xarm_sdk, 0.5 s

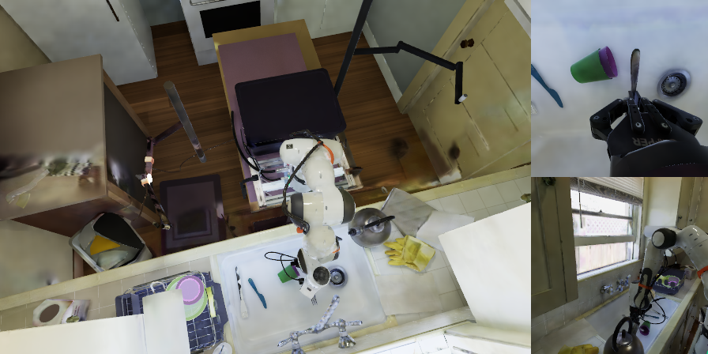R 473 -62 -83, 0 0 -100, 4 100 0, 10. Camera 508 -296 1552, -35 7 -93, 20 98 0
arm.set_servo_cartesian([473.0, -62.0, -83.0, -179.7, 0.0, 177.7])
arm.set_gripper_position(98)

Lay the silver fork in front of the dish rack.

arm.set_servo_cartesian([470.1, -60.8, -79.0, -180.1, 0.0, 177.8])
arm.set_gripper_position(0)
